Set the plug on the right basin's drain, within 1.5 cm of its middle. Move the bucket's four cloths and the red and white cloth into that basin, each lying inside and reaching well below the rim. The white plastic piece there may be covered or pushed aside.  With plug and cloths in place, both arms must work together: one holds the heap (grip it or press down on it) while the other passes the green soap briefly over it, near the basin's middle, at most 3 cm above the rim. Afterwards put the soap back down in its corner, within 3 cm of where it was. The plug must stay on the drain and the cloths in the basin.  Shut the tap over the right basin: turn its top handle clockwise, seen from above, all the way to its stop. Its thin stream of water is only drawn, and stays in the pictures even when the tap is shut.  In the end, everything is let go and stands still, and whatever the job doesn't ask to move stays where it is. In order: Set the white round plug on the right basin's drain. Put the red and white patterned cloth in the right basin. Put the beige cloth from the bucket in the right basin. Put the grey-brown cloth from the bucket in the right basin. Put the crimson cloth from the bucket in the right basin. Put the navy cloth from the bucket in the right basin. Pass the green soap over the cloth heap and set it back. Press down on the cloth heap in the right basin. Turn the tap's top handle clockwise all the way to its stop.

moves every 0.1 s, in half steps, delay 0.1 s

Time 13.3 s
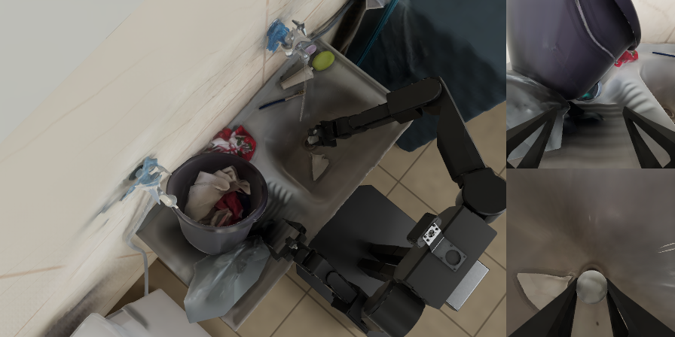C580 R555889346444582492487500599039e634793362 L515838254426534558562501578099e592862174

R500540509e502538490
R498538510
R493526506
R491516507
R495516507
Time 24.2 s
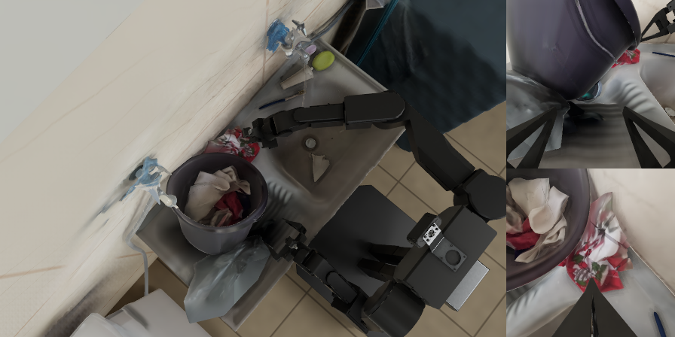C580 R495829330438577483476501597000e598770345 L515838254426534558562501578099e592862174

R548460495501500498500
R563472490501502494500
R576466485500498496500
R553470499
R555486493499502493500
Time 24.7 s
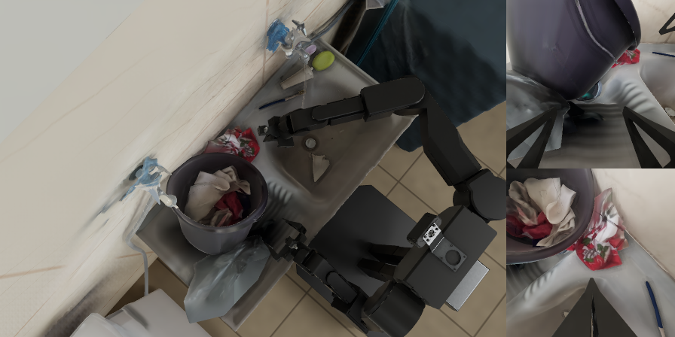C580 R508823329440578484478503597000e610765353 L515838254426534558562501578099e592862174

R567498492497508488500
R579498484497506488500
R558496497500506491500
R556502496498506488500
R566510494496508485500
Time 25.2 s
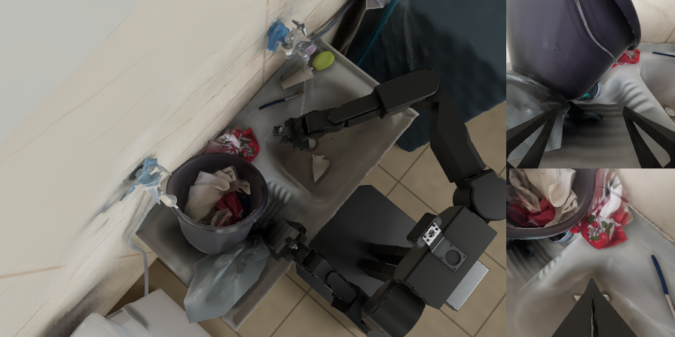C580 R521824327447583485486508599000e618763358 L515838254426534558562501578099e592862174

R580516491496508483500
R560512502499508487500
R559512495499506487500 L503486503498508504500
R568512494498510484500 L508472508494518508500
R581518494496510483500 L507460505493522512500
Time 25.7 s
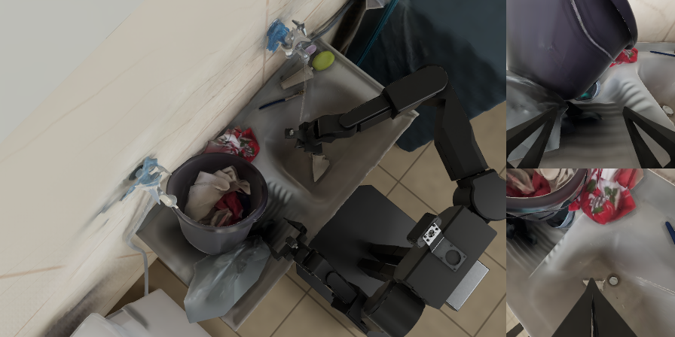C580 R537829324458590486498515599000e624763360 L516838255430536562567503574099e590861173

R559512499498506488500 L503460503497514512500
R558516497498506488500 L502460505497514512500
R568526494496510483500 L508460508495518511500
R579532493495510481500 L503450503495520515500
R558524497497506488500 L503460503498514510500
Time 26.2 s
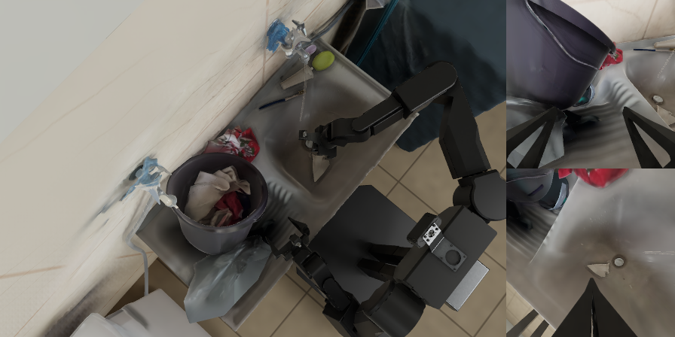C580 R552833323468594486509518598000e630763363 L518830257439533572578511562099e580858167

R552538492498504490500 L502464501495512511500
R554554495497506488500 L508458508497520512500
R565568491496506483500 L505452504495520515500
R549548497498506488500 L498462499496512514500e462486492
R535550495499502493500 L503464503495514511500
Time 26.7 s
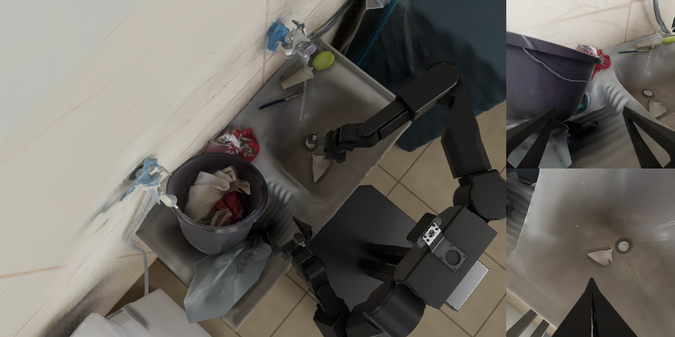C580 R561843320475596485515519597000e633768364 L519823258446532578584519550099e570854163

R527562499500504496500 L506462507496518509500
R533582499499504493500 L504452506495520515500
R525560502499502493500 L503466503497512512500
R517556507 L503466503495514511500
R508566512 L507466509493520510500
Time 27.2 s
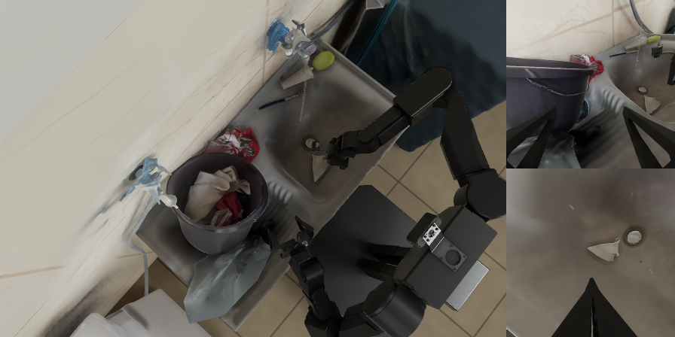C580 R566856318477596483516521596000e633776364 L521817260456532584589525537099e559849161

R517584507 L497458507493518517500e439466495
R515566505502502494500 L498474506496512509500
R507558503 L493478506494512508500
R503566503 L493478510492518509500
R513584501 L484470511490516513500
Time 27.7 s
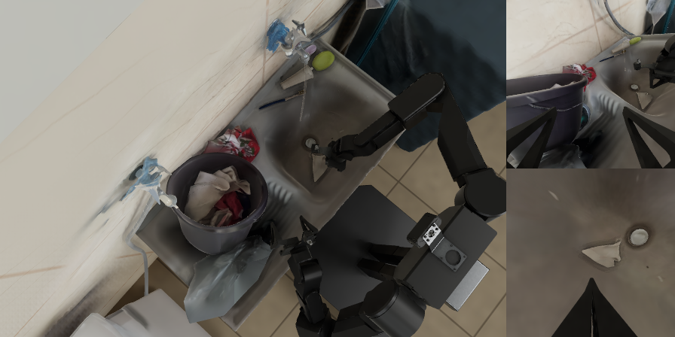C580 R567872318476596484518521596000e632785363 L523808263468532589591536519099e547842161

R516566503 L488484508492510508500
R508530508 L487480514489516510500
R500506511 L486472522486526513500
R498502510 L468460523485524520500
R498502510 L465474520486518513500
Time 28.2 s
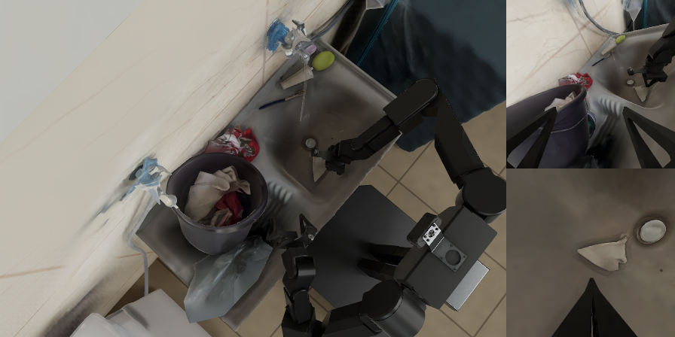C580 R569880317478596483519521596000e630791362 L522801267481537591589546500099e534832162

R498502510 L472486519487514510500
R501502507 L477490514491512507500
R500500504 L478492510491508505500
R498498504 L479494508493506506500
R498498504 L483492510493506506500
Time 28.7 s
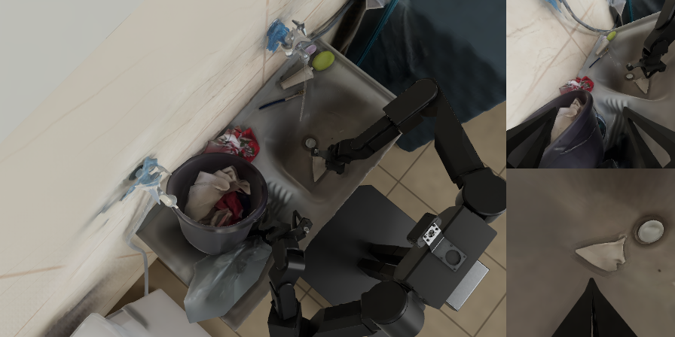C580 R569881318478596484518520596000e630791362 L518797271490543590582554483099e523821166

L483492508494506504500
L482492507494506504500
L481496505494504504500
L486498503
L490500498
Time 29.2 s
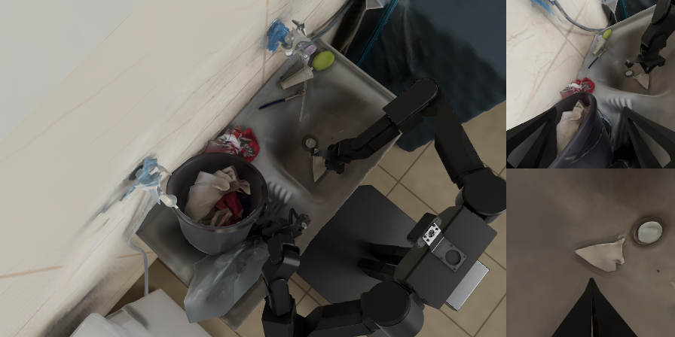C580 R569880318478596485518520596000e630790362 L516795273493546589579557477099e520817169

L494500498
L494500498
L494500498
L494500498
hold
hold
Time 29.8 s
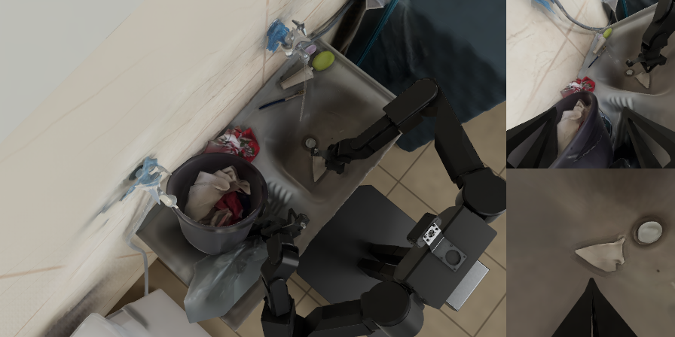C580 R569880318478596485518520596000e630789362 L516795273493547588579556477099e519817169

hold
R493452506500500500540
R486406512500500500540
R471374511498498504540
R468374512498498506540
R454392520498500504540
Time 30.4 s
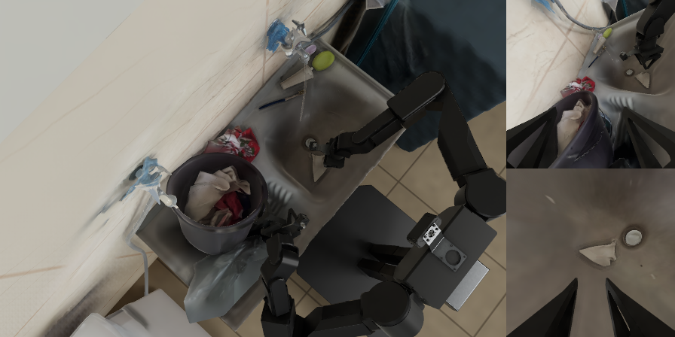C580 R565861321479597485517519597055e630778363 L516796273493547588579556477099e519817168

R438402528498500504540
R429426533500502504528
R426446531500504504515
R433460523497502501505
R453472517
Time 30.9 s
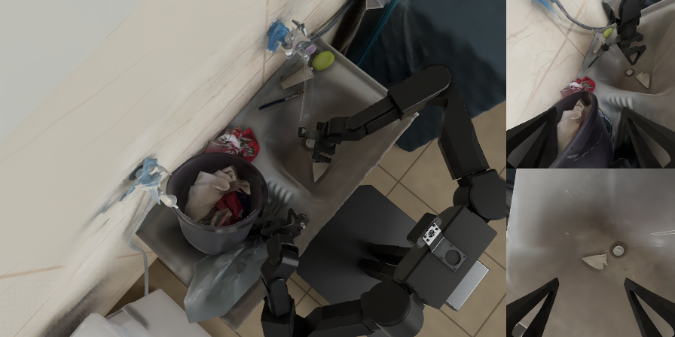C580 R551845328479597485517519597099e627767362 L516796273493547588579556477099e519817168

R450468520
R446466518498500504500
R429460524
R449468517
R445472516501498507500
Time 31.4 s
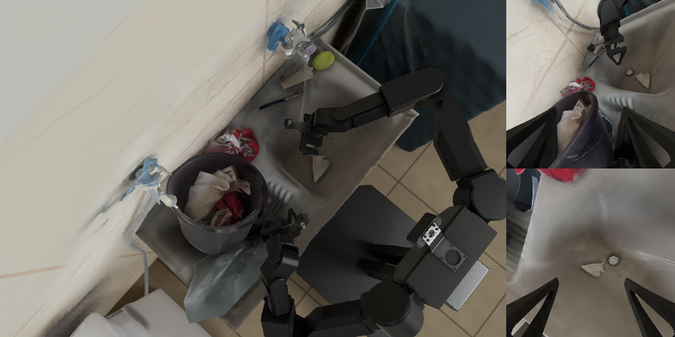C580 R539838334477596486517518597099e620764359 L516796273493547588579556477099e519817168

R439472511500492509500
R424466515503494512500
R446470509502498510500
R445478507503496514500
R435480500505488519500
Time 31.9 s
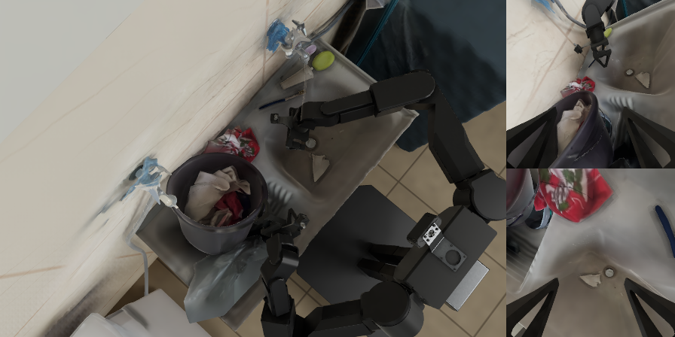C580 R527833337472595487510517598099e614763355 L516796273493547588579556477099e519817168

R428482495505488519500
R429488487505484524500
R429494487505482528500
R458504491500490515500
R464508487500492511500
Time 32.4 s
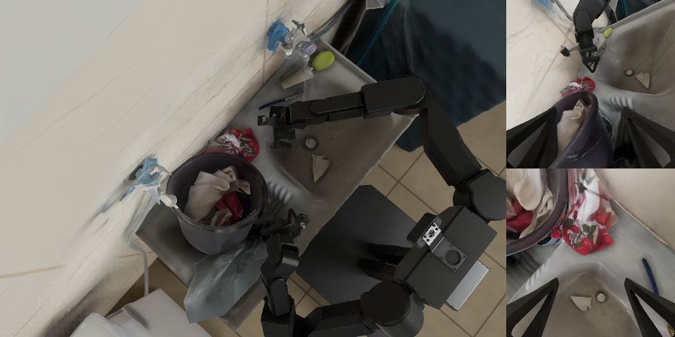C580 R511829336454588488492510599099e607764351 L516796273493547588579556477099e519817168

R456502485503488519500
R455504483503488519500
R476508485499494508500
R481506489498496506500
R478504490500494509500
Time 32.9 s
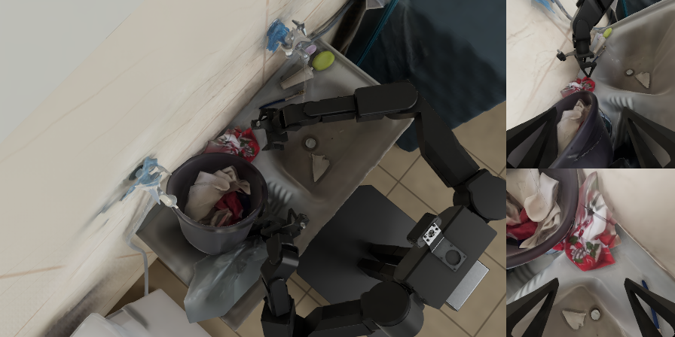C580 R503829335445582487483504598099e603766348 L516796273493547588579556477099e519817168

R475504487500494509500
R481506483498494506500
R484508487498496506500
R484506491499496506500
R483506488499496506500
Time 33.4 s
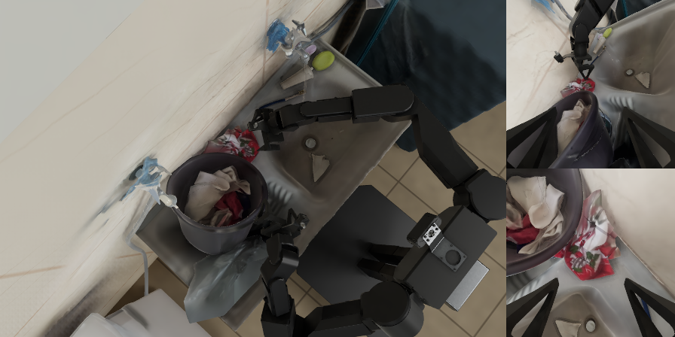C580 R497828334439578486477500597099e600767347 L516796273493547588579556477099e519817168

R484506487499496506500
R491508485
R498510490
R500510491
R500510491
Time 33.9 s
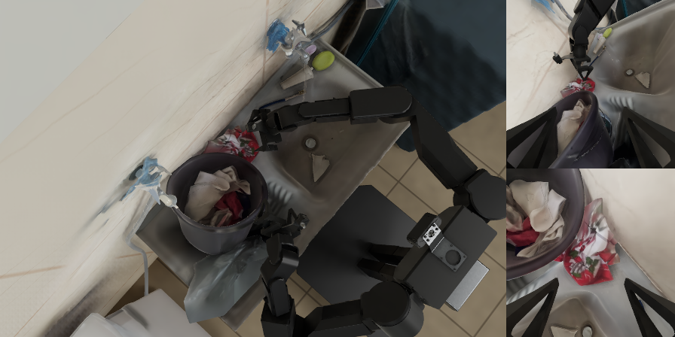C580 R495828334437577486476498597099e599768346 L516796273493547588579556477099e519817168

R500508489
R500508489
R498506490
R497502492
R498500495
hold
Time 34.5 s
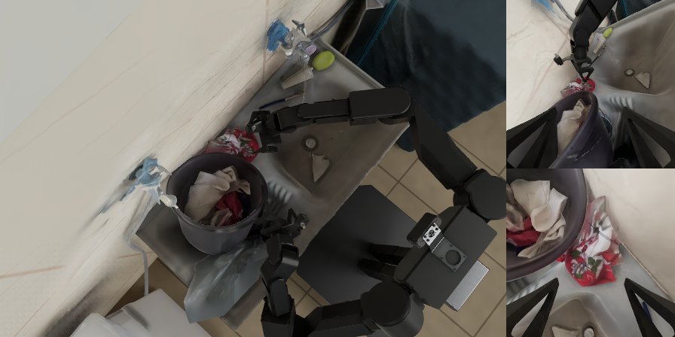C580 R495829332438577484475500597099e598769345 L516796273493547588579556477099e519817168

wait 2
R491524496
R481550489
R478564486
R480558485
R485542500
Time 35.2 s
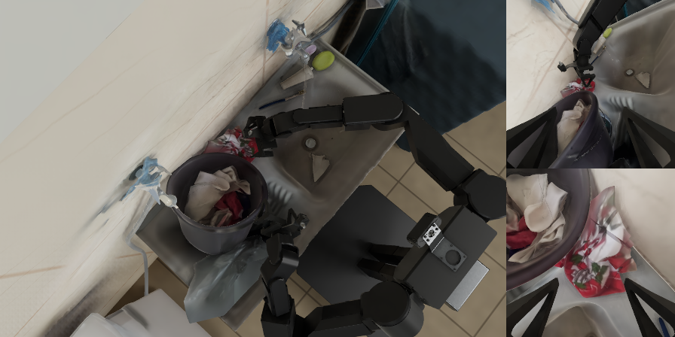C580 R491838328437576482474501597099e595774342 L516796273493547588579556477099e519817168

R493524510
R496522509
R494524504
R494528499
R495526496
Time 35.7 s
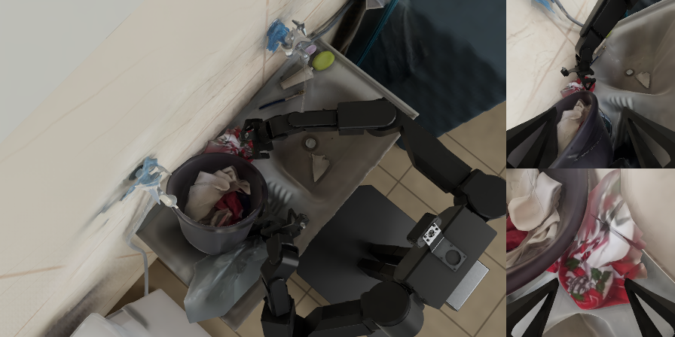C580 R489842329436575484476501597099e591777338 L516796273493547588579556477099e519817168

R497526497
R498528495
R498532495
R501534494
R503532493
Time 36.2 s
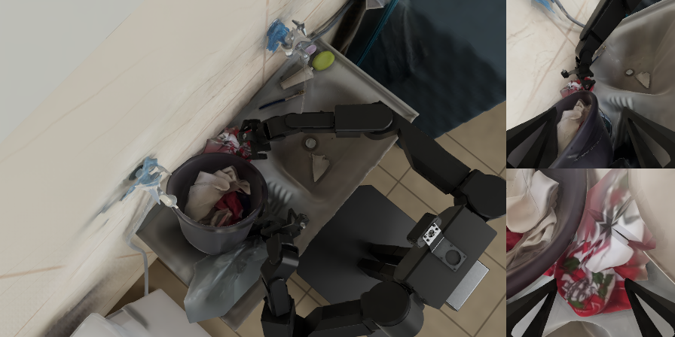C580 R487843329436575484476500597099e590778336 L516796273493547588579556477099e519817168

R507530490
R508530491
R509528489501498494500
R509528489501498494500
R507528488
R507528490
R507528490
R507528490
R507528488
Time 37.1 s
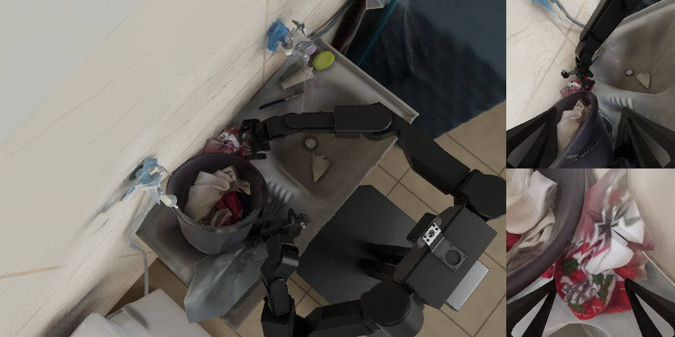C580 R486843329436575484476500597099e589779336 L516796273493547588579556477099e519817168

R507528488
R507528488
R507528488500498496460
R507528488500498496460
R509528484500496496460
R510530482501496494460
R510530482501496494460
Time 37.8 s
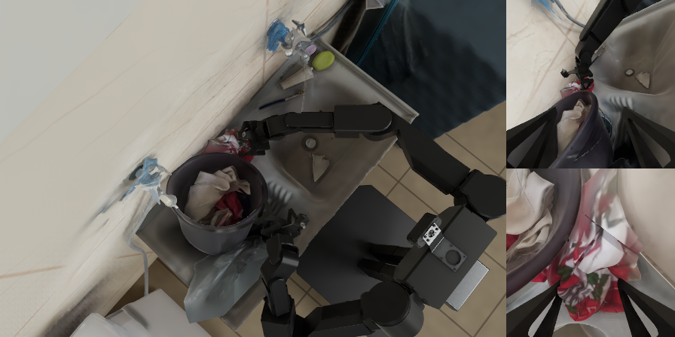C580 R486843330435575485477500597077e589779336 L516796273493547588579556477099e519817168

R509530484501496494460
R509528484501496494460
R509530484501498494490
R510530482500498496490
R510530482500496496490
R510530482501496494490
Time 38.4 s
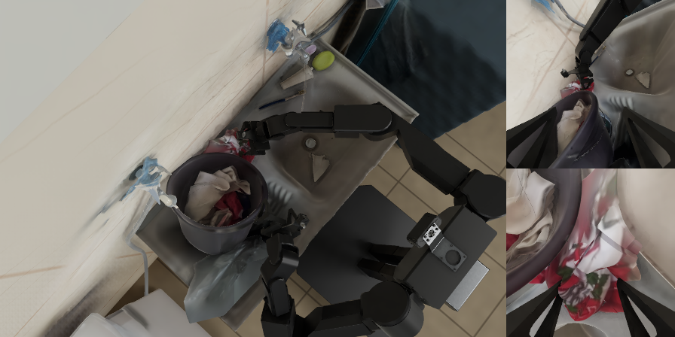C580 R486843330435575485477500597076e589779336 L516796273493547588579556477099e519817168

R510530482501496494490
R510530482500498496490
R509530484501498494490
R510530482499496493490
R510530482500496496490
R508530482501496494490
R511530481501496494490
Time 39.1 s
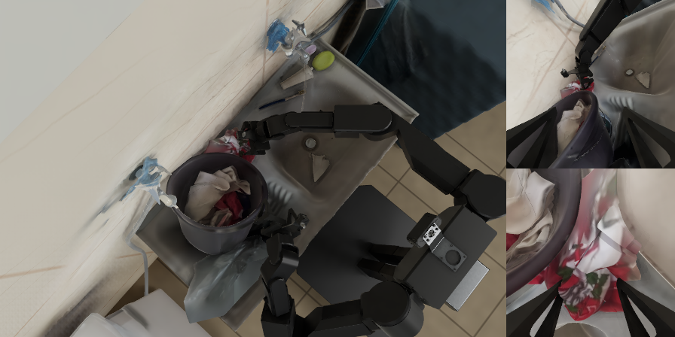C580 R486843330435575485477500597075e589779336 L516796273493547588579556477099e519817168

R508530482
R509530480500496496490
R509530480500496496490
R511532481499496493490
R511532481501496494490
R510530482
R509530480501496494490
R509530480501496494490
R509530480500496496490
R509530480500496496490
R511530481501496494490
R510532482501498494490
R508530482500498496490
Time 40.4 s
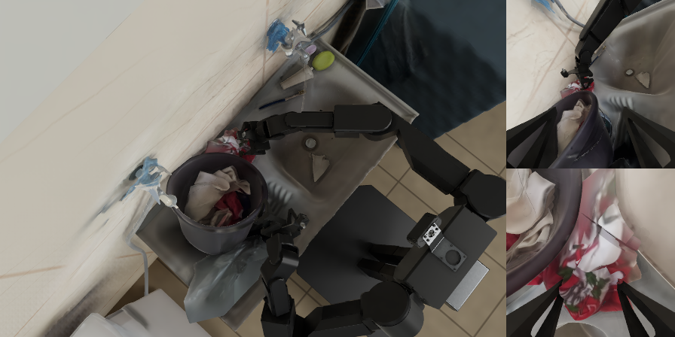C580 R486843330435575484476500597074e589779336 L516796273493547588579556477099e519817168

R510530482500496496490
R510532482499496493490
R512532483499498493490
R509534484501498494460
R509534484501498494460
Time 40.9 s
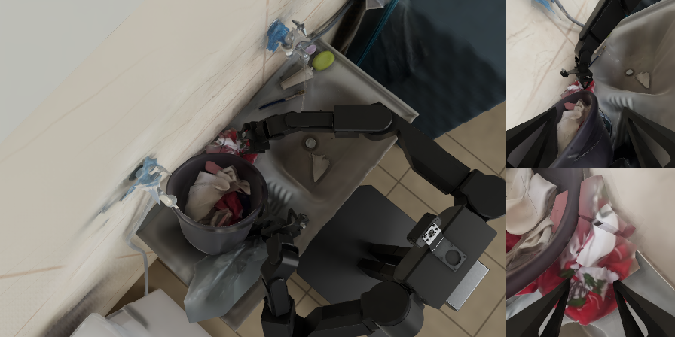C580 R485840330435574484476500597049e589778336 L516796273493547588579556477099e519817168

R517550486501498492460e495522491
R519554486500500491469
R520556489500498489475
R521554492500498489476
R521554492500498489476
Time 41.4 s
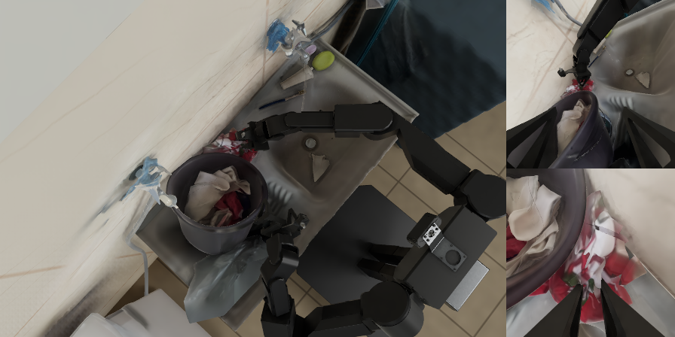C580 R485840329434573484475500597023e589777336 L516796273493547588579556477099e519817168

R519554491500498489478
R519554491500500489478
R521554492500500489478
R520554489500498489490
R521554492500498489490
R522542494500498489490
R525528498500500489490
R527516503502500490490
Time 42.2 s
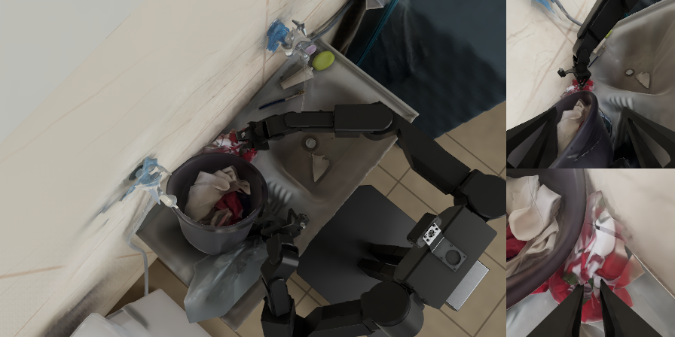C580 R485839329434574484476500597022e589777336 L516796273493547588579556477099e519817168

R526506500501496492490
R525496507501498494481
R522490520502500494486
R515488520501500498491
R506488516502502501491
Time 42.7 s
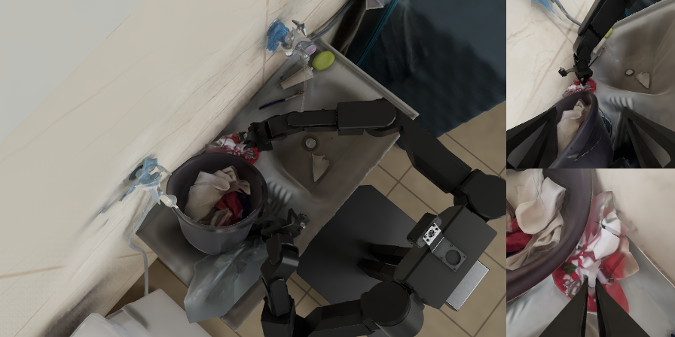C580 R489839329437576483475501597010e591776338 L516796273493547588579556477099e519817168

R503490508503500499491
R504492506
R502490510
R503492508
R503494508
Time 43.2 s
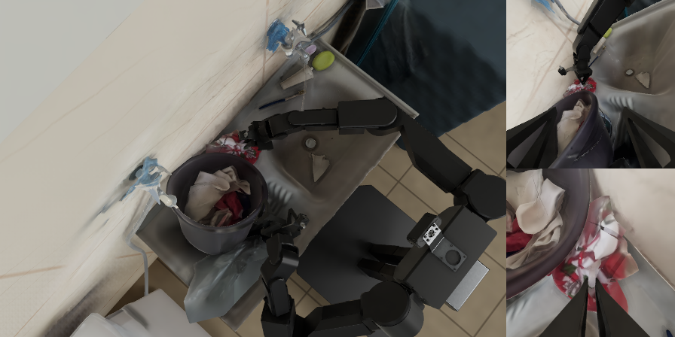C580 R489838329437576483475501597010e592775339 L516796273493547588579556477099e519817168

R504500506
R504502506
R503502503
R502500505
R501502503
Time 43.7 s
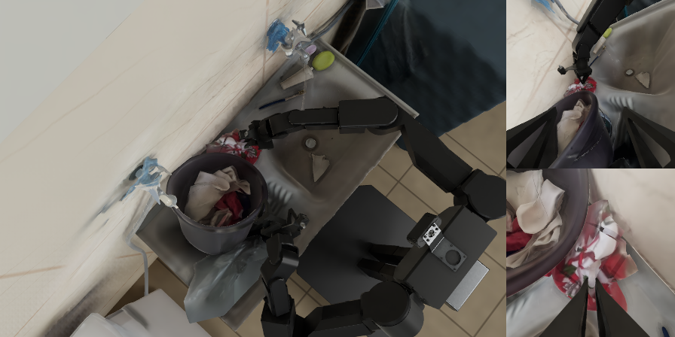C580 R489838329438576483475500597010e593774340 L516796273493547588579556477099e519817168

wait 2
R514490502
R530480500
R540472498
R538470493
R535470480497494503491
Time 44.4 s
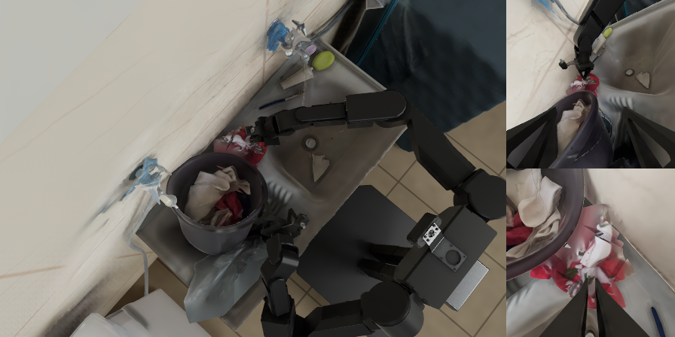C580 R496834333438577486477500597010e599771346 L516796273493547588579556477099e519817168

R534468476497494503491
R534466482
R533464484
R516472483
R501482483
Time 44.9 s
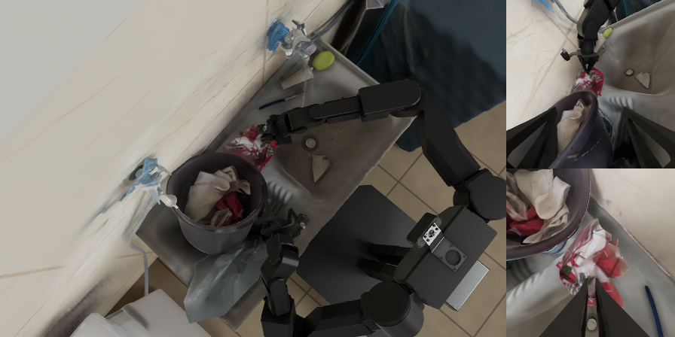C580 R505830332438577485476500597010e607768351 L516796273493547588579556477099e519817168

R494488484
R492488483
R492488483
R492488483
R494490489
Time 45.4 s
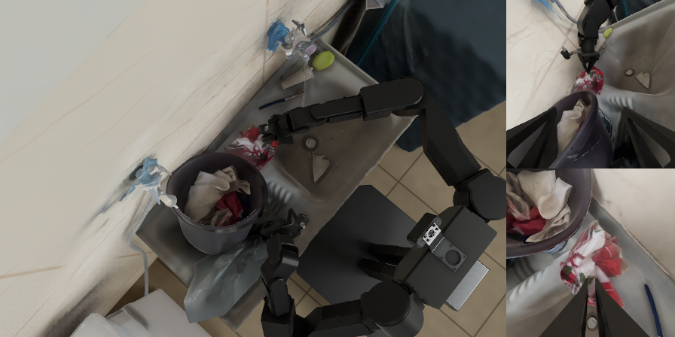C580 R505829332438577484475500597010e608767352 L516796273493547588579556477099e519817168

R497492492
R498496495
R498496495
hold
hold
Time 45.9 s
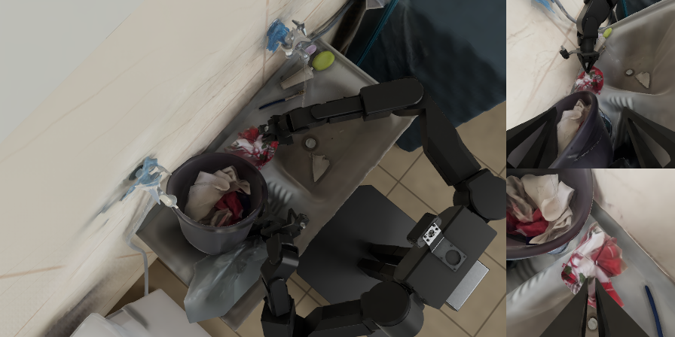C580 R505828331438576483475501597010e608767352 L516796273493547588579556477099e519817168

hold
hold
hold
hold
hold
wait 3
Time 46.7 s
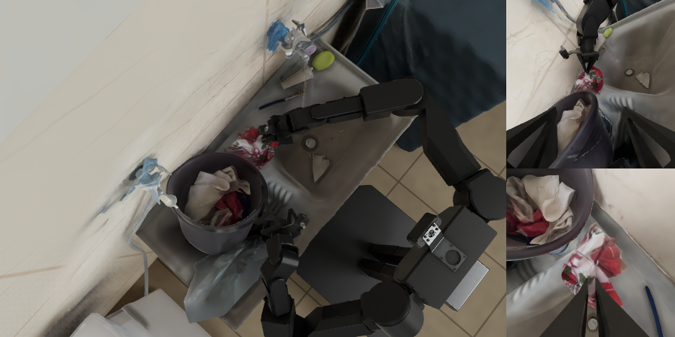C580 R505828331438576483475501597009e608767352 L516796273493547588579556477099e519817168

hold
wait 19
R528504495497506492492
R559508489496512485492
R567506486496506485492
R571508496496508485492
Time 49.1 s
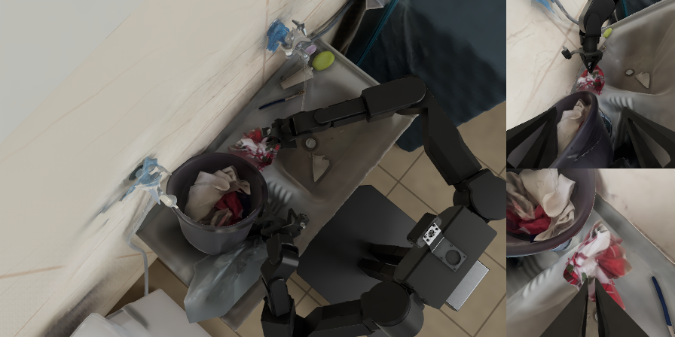C580 R512829327443581484480505598009e611766354 L516796273493547588579556477099e519817168

R575510498496512483492
R570510493496508485492
R570510493496508485492
R576514496495512481492
R571512496496510483492
